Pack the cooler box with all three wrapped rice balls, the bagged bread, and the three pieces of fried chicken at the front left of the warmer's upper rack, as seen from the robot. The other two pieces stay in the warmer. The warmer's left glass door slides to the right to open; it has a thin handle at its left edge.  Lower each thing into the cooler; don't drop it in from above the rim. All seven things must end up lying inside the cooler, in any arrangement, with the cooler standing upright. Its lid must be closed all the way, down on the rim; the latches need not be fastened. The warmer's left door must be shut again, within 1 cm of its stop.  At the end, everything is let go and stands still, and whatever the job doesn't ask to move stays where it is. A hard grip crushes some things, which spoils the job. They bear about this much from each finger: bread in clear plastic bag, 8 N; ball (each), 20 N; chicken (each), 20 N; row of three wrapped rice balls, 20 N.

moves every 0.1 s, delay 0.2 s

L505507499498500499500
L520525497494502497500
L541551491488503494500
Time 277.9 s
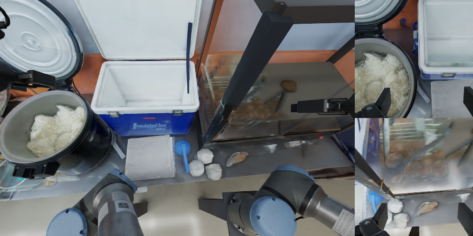C561 R595584302496587548600504501087 L413590321500589546600497505088

L559574482482505493500
L569587470477506495500
L571590457475507498500
L565586448475508502500
L553575445478507504500
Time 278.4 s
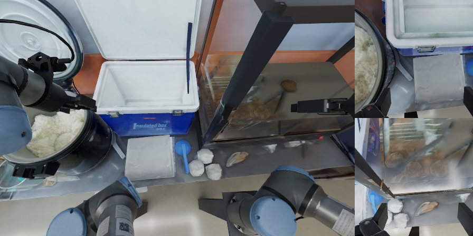C561 R595584302496587548600504501087 L437621311510598519600490499088

L539558451483507505500
L523536466490504504500
L510516484495502503500
L502504496
hold
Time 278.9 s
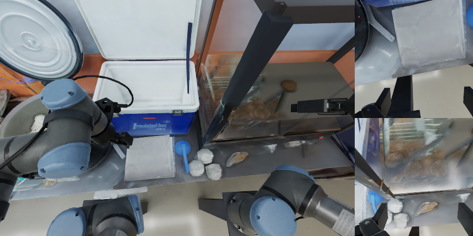C561 R595584302496587548600504501087 L453644292504600495600496493088

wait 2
L501501501500502500500
L506506503499507501500
L513514506497515502500
L522522508495523504500
L530529509493530506500
